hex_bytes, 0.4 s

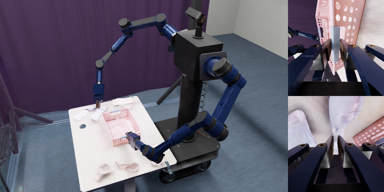R -365 1104 1463, -3 76 -65, 88 -29 -38, 8. L -110 1083 1114, -39 45 81, 16 89 -42, 17. Camera 1159, 0 56 83, 100 0 0

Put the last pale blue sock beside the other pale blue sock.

85775E83D7BE7F27E6FFF800800800800800800D6D
